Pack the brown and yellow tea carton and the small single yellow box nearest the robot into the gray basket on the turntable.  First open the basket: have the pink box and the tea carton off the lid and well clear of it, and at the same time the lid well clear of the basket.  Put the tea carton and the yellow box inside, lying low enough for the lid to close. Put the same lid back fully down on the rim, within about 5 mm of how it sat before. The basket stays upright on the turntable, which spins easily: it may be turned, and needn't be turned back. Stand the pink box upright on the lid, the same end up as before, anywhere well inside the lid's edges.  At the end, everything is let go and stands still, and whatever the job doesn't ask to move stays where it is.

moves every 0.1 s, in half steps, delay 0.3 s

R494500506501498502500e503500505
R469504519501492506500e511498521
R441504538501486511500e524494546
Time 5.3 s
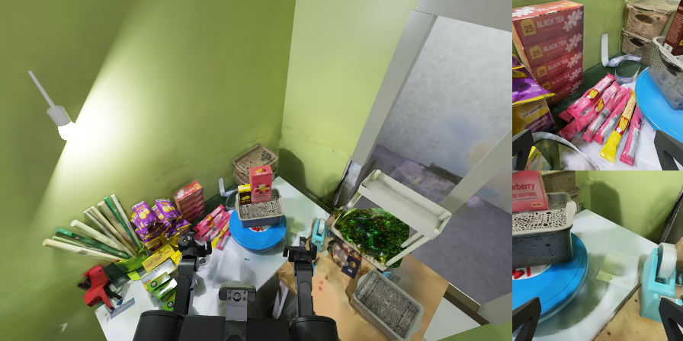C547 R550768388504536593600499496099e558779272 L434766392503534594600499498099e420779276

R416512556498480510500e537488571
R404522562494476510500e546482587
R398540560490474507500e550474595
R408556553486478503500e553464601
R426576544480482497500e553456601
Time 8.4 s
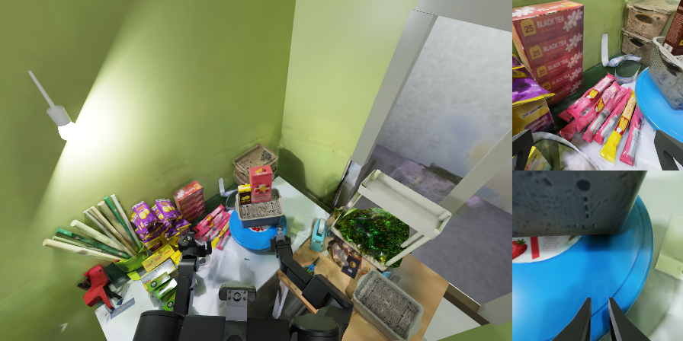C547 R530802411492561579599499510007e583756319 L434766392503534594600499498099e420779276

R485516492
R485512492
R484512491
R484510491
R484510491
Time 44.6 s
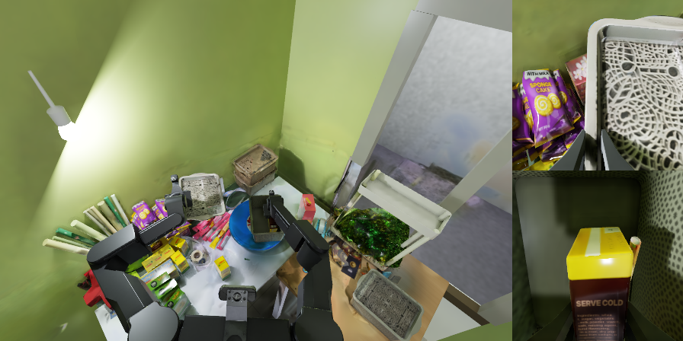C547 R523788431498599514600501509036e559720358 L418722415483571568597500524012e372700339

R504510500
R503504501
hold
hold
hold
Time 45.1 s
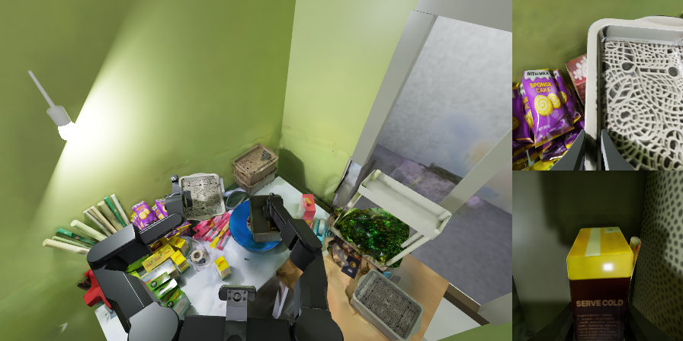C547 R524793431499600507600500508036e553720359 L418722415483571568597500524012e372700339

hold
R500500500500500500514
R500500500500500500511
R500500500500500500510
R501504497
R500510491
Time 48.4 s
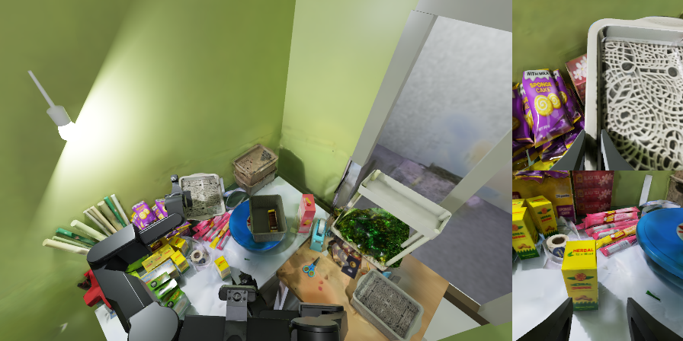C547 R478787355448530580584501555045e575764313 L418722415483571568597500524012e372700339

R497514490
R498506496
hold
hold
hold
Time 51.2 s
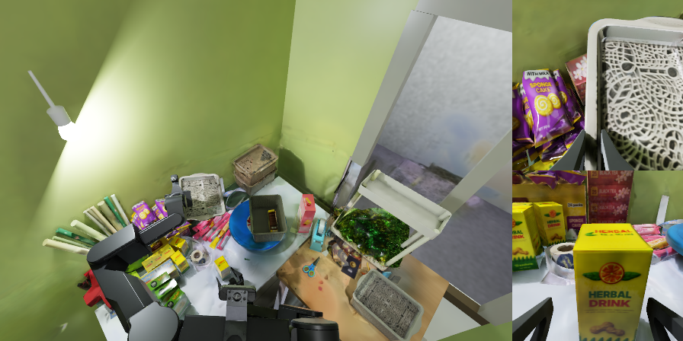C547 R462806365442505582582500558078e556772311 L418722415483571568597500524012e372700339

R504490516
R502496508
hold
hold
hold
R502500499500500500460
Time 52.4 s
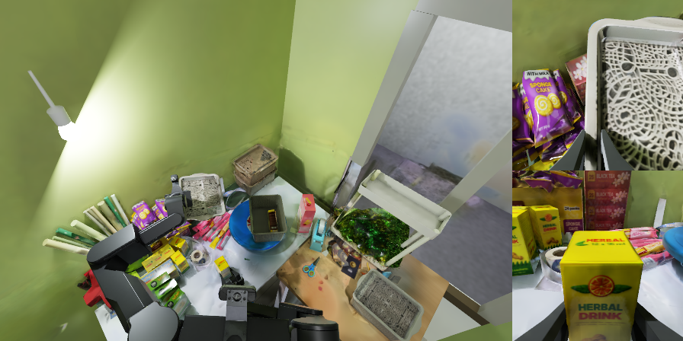C547 R463804368443504582582500557046e556771312 L418722415483571568597500524012e372700339

R500462500
R503422501
R505388502504498503490
R516360521499502503490
R526350536492506502490
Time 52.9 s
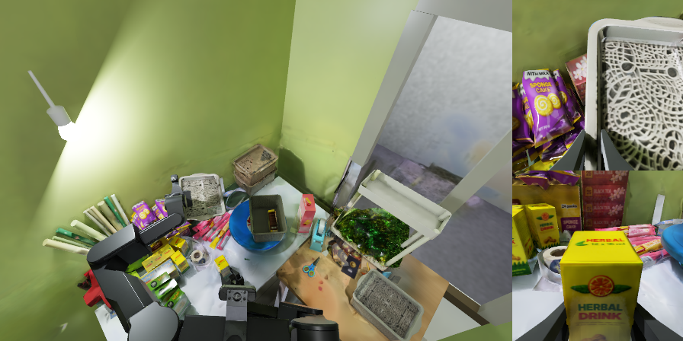C547 R463803368445508583583500556046e557770314 L418722415483571568597500524012e372700339

R543350552487508498490
R555358561484510495490
R561360568486512494490
R560362566486512494490
R560374570483514493490
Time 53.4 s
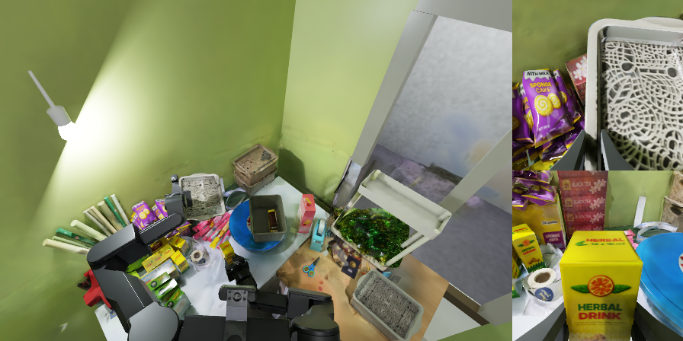C547 R472779377452526584587501549046e566760325 L418722415483571568597500524012e372700339

R564386579477516492490
R566414594472518490490
R570436606469522489490
R572474618467526488490
R572498623464528487490
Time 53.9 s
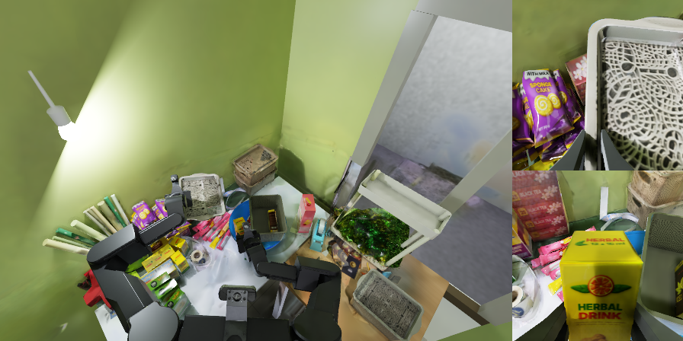C547 R487755394467552579593502537046e572739343 L418722415483571568597500524012e372700339

R567508614464528487490
R552506603468524490490
R537500582476520493490e465462528
R536502567481518494490
R525502548485512497490
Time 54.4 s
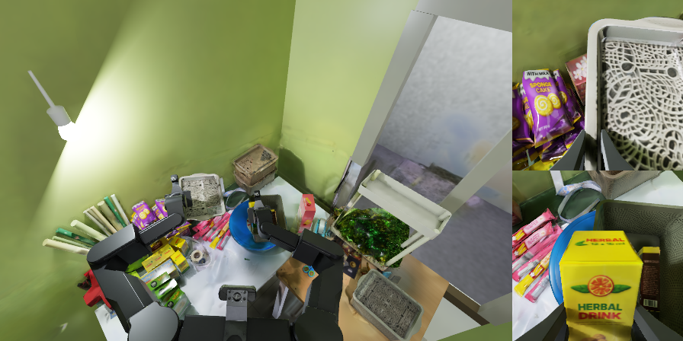C547 R502753419487579559598502519046e572721353 L418722415483571568597500524012e372700339

R521500539489510497490
R510492524496506497490
R501492511
R495492503
R494492501
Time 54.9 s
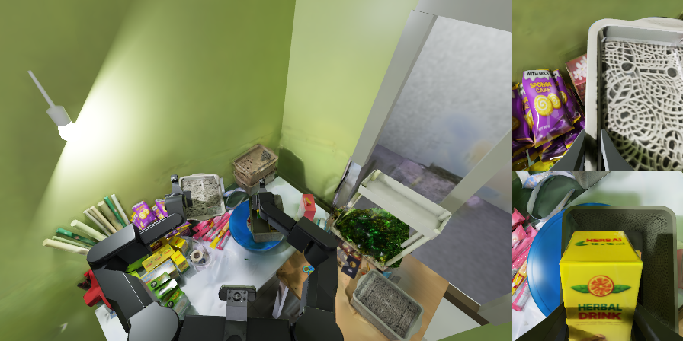C547 R509755431496588547600500508046e566714358 L418722415483571568597500524012e372700339

R494492501
R495492503
R495492503
R496494502
R498496501
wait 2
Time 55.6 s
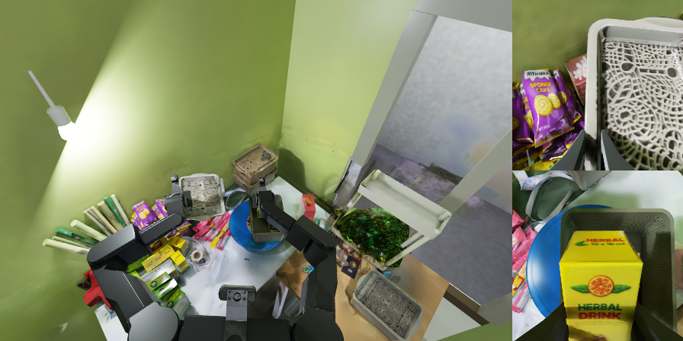C547 R508754432496588547600500508046e565714358 L418722415483571568597500524012e372700339

R500516500496500500490
R502536499491500500490
R503564496482500500490
R505588493477502499490
R509604491474504498490
R509612486471504497490
R511608487470504495490
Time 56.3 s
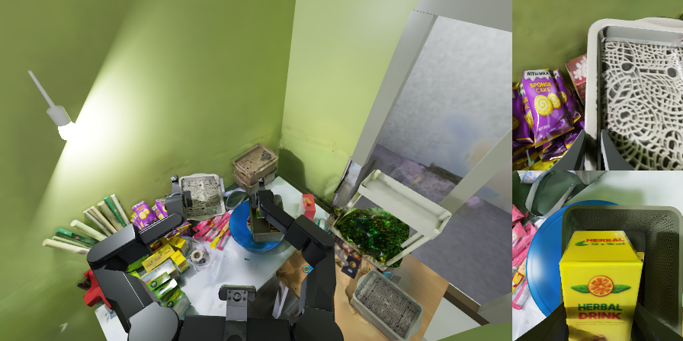C547 R508758432496591542600500510046e563714359 L418722415483571568597500524012e372700339

R511604487468504494490
R511592487470504495490e452504507
R513582486475504495490
R521562493483504493490
R519546497486506496490
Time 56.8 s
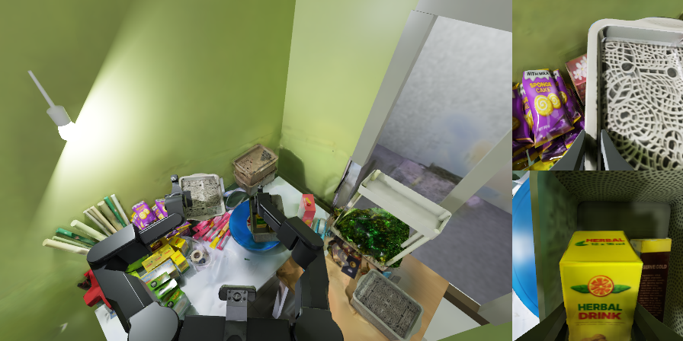C547 R507778431496598521599502510046e553718360 L418722415483571568597500524012e372700339

R512538493489504497490
R508530494492502498490
R505520493495502498490
R508514494
R504512495
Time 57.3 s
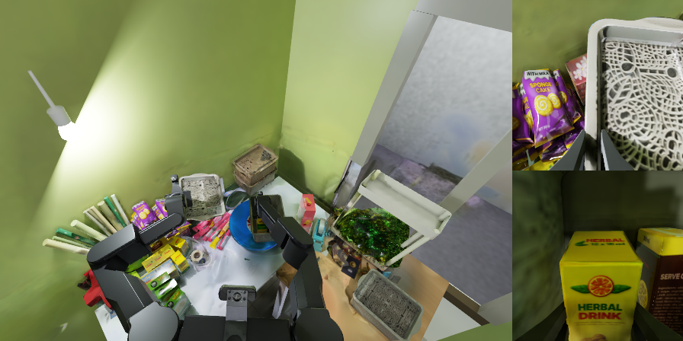C547 R508789430498600509600501509046e545718361 L418722415483571568597500524012e372700339

R503512494
R503510494
R502508495
R500508496
R502508495
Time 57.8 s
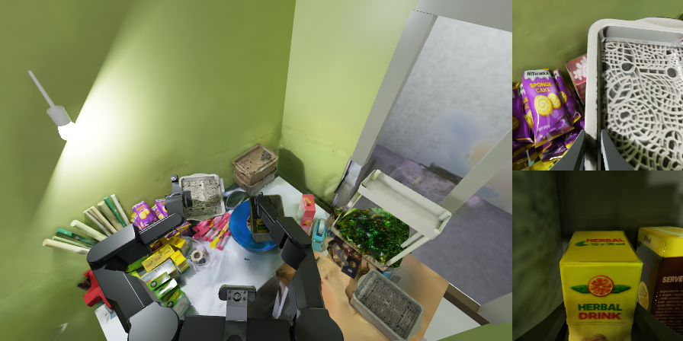C547 R508790430499600508600501508046e543718361 L418722415483571568597500524012e372700339

R503506496
R501504497
R501504497
hold
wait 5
R503500501500500500514
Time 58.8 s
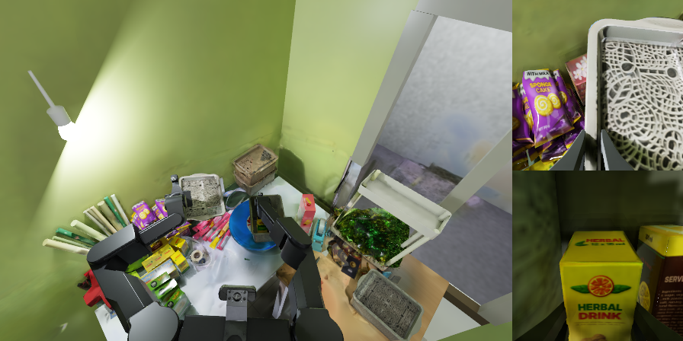C547 R509791430499600508600501508046e543718361 L418722415483571568597500524012e372700339

R503500501500500500514
R500500500500500500512
hold
hold
hold
hold
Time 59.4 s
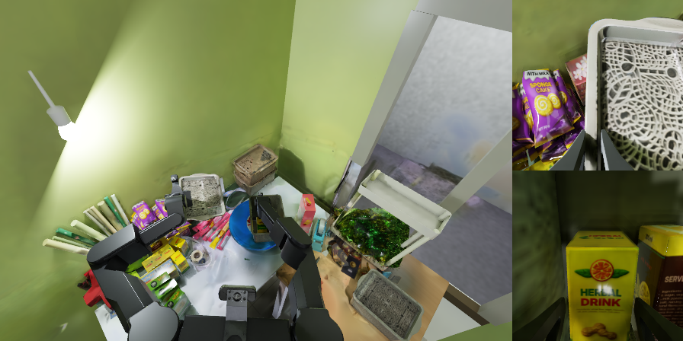C547 R509791430499600508600501508058e544718361 L418722415483571568597500524012e372700339

R501482502505500502500
R501464502512500501500
R500432500524498503500
R497412499531496504500 Le499478503
R498390492540492504500 Le499474503
R500376487548492504500 L497490499
R530386484550494505500 L521500500501502497490
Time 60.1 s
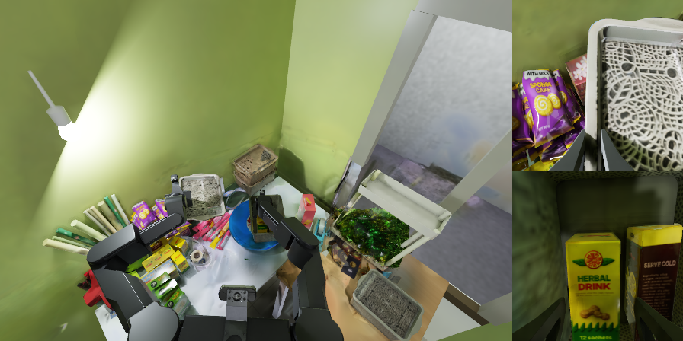C547 R510783430499598517600500504058e552718360 L418723415484571568597499524012e372700339

R563408487552500504500 L542510503499504494490
R596436485549506503500 L578524506496508488490
R607458480547508503500 L610536507496510484490
R610476473544506502500 L631548508493512483490
R615486469544504502500 L637558507491512482490
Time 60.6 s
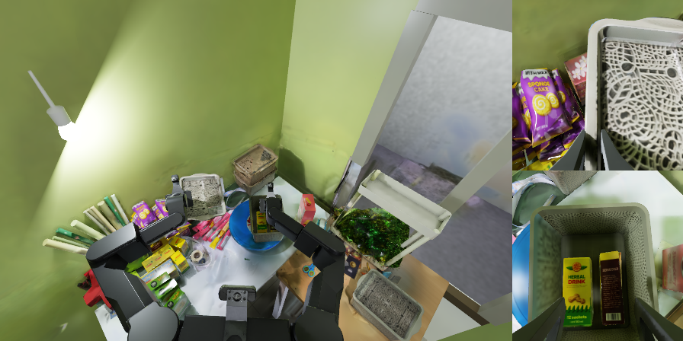C547 R521758430499582557600499502058e576717352 L421723415484571569597498524012e374699341

R617514461541502501500 L639558510491510480490
R617534452537500501500 L634560510492508481490
R601548451525498500500 L631568508490508485490
R588546456521498500500 L628572507492506489490
R566530470518498500500 L624578507494502492490
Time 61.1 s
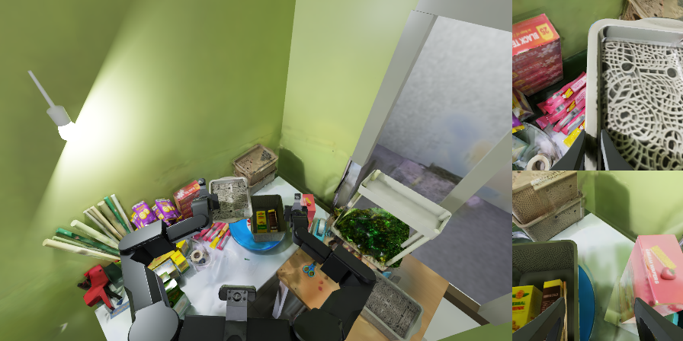C547 R550754425502551586600500498058e599727331 L452731417502573568598484514012e392710353

R558530474511500499500 L623588501493502495490
R546520485509502500500 L616590502495500498490e614574498
R543518486506502499500 L609590501494498501490e616574488
R530514493 L591590497491498500490
R523510497 L569578502494498501490
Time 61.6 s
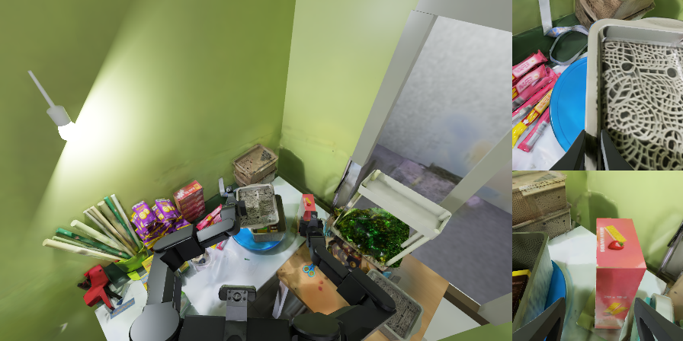C547 R565763416498535594600501502058e610732313 L482747419511573567597476510012e416725358

R514502501 L539562504
R512500501 L521554505
R512500501 L516546501
R511502499 L517540498
R509502500 L514524497
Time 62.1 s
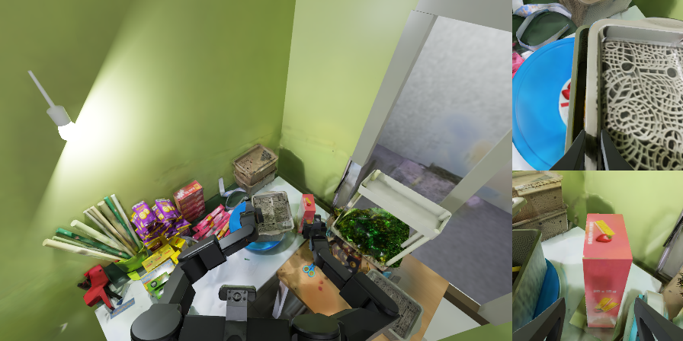C547 R568765415498533594600501502058e611732310 L499763421511574566596476511012e434739354

R504504500 L513512495
R502502499 L513506495
L516504496
L514504497
L513506495
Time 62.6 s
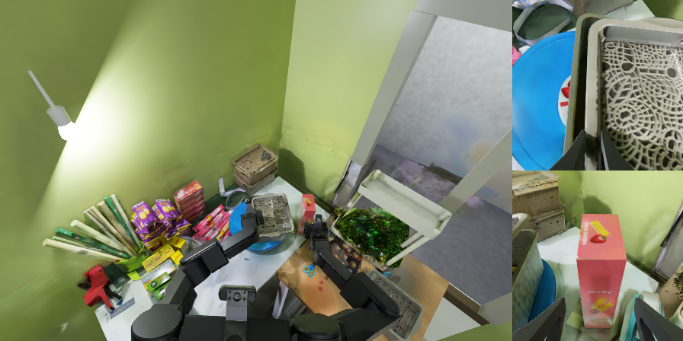C547 R570765415499533594600500501058e611732309 L499768421510575565596477512012e436742352

L510504497
L505502497
L504502498
L504502498
hold
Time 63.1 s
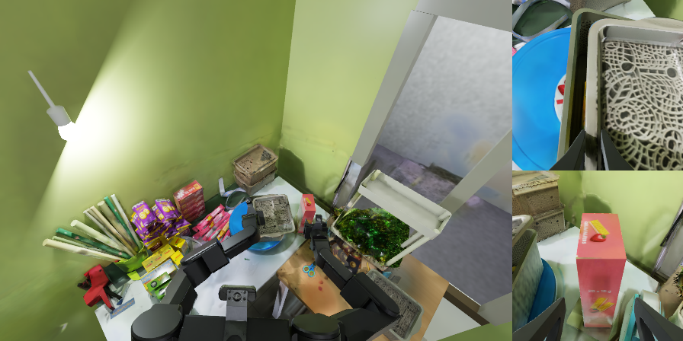C547 R570765415499533594600500501058e611732309 L500769421511576565596476512012e436742352

hold
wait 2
R498508510503502501530 L495506512
R499516519504502500530 L490514523
R497532533504504500518 L480522535500500500490
R488540542507504501500 L476524540
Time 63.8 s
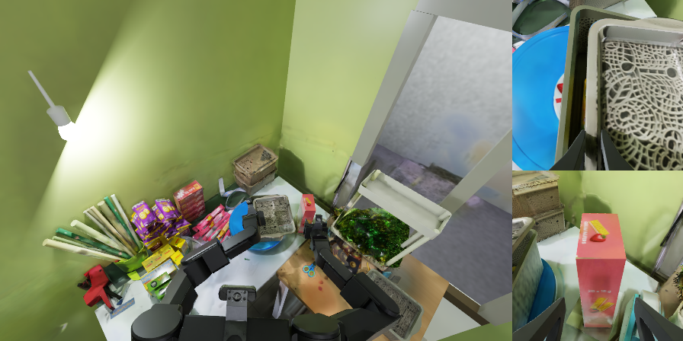C547 R570765415499533594600500501064e611732310 L501769421511576564597476511012e437742352

R486540555507502501500 L473520535
R493536560507502501500 L476518528
R502522567506504499500 L478514523501498502490
R499514566 L475516520502498504490
R496504556 L475514518502498504490
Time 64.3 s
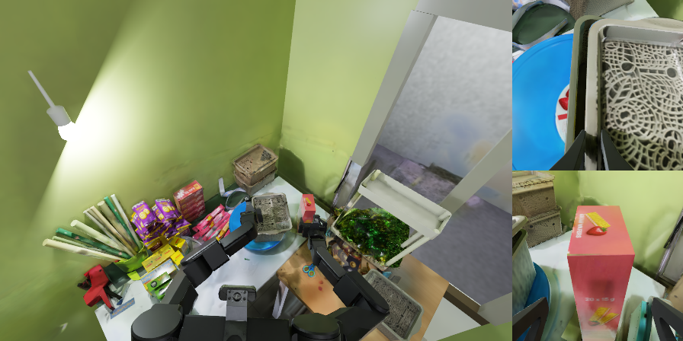C547 R570773423500528596600502499087e606737314 L498774428512575565597477510012e436742352

R494502548 L473512517502496504490
R494500540 L477508512
R491498534 L481506510502498504490
R488492524 L481504508
R486490516 L482504505
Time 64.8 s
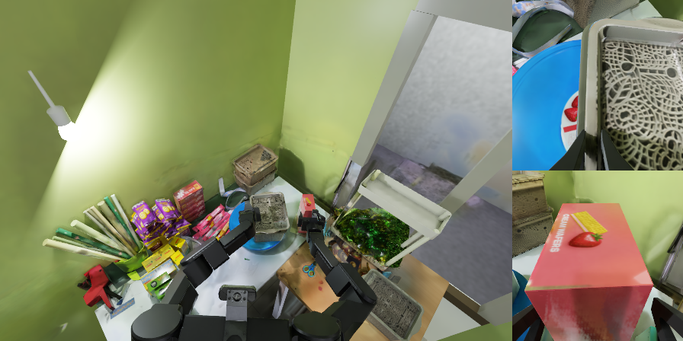C547 R572778434502527596600502497087e599739321 L496776431510574566597479509012e436742352

R484488513 L482504505
R481486512 L482504505
R481486512 L482504505
R485488510 L482504505
R494494506 L485502506
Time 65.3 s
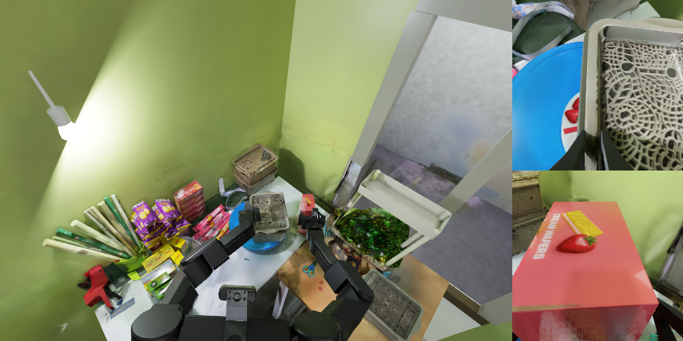C547 R572779436503527596600501496087e597739323 L496777432510574567597479509012e436742352

L487502505
L488504502
L488504502
L490502503
hold
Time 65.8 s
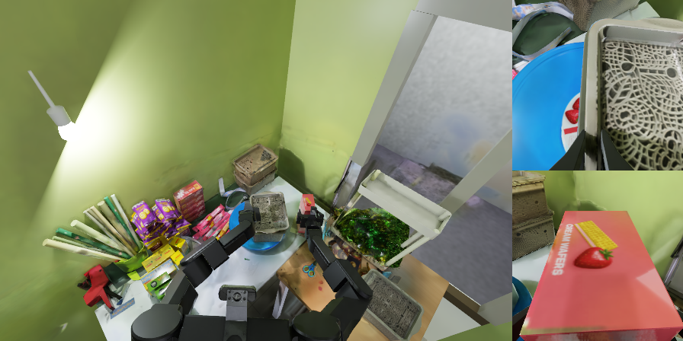C547 R570777438502526597600501498087e597739325 L495776432510574567597479508012e436742352

L506498499
L508498498
L508498498
L508498498
L508498498
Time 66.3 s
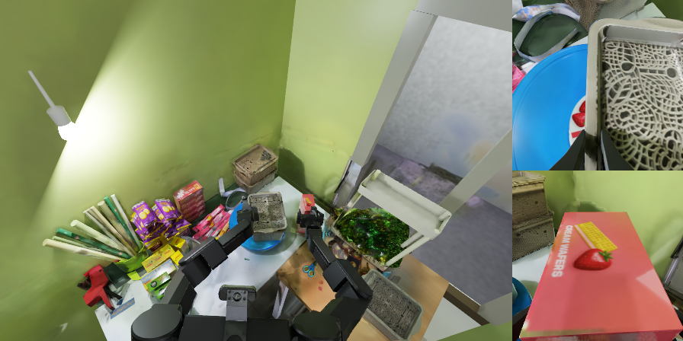C547 R570777438502526597600501498087e597739325 L493777433509574567598480509012e435742352

L508498498
L504500500
L504498500
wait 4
L504502500502500504490
L504506500504500507490
L508508498506500508490
L515508494506500508490
L514506493504502507490
L516506492503502505490
L506504494
L504504495502504504490
